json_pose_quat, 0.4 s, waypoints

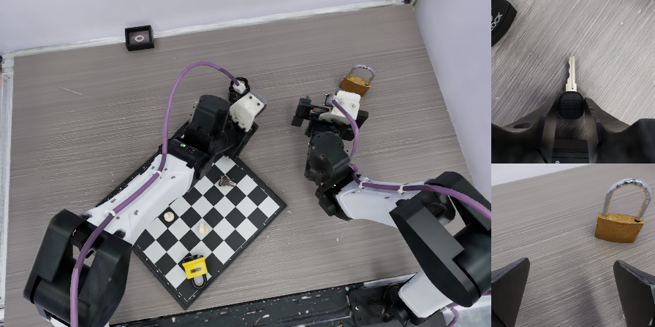R 441 -235 88, 92 -38 -11, -38 -93 0, 86. L 420 -34 25, 43 -59 -68, -80 -60 1, 26. Camera 152 0 755, 26 -4 -96, -16 -99 0
{"right": {"position": [0.441, -0.235, 0.088], "rotation": [0.127, 0.731, -0.145, 0.654], "gripper": 0.086}, "left": {"position": [0.420, -0.034, 0.025], "rotation": [0.185, 0.821, -0.408, 0.353], "gripper": 0.026}}

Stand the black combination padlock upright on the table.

{"right": {"rotation": [0.125, 0.731, -0.147, 0.654], "gripper": 0.087}, "left": {"position": [0.424, -0.041, 0.025], "rotation": [0.186, 0.813, -0.416, 0.363], "gripper": 0.000}}
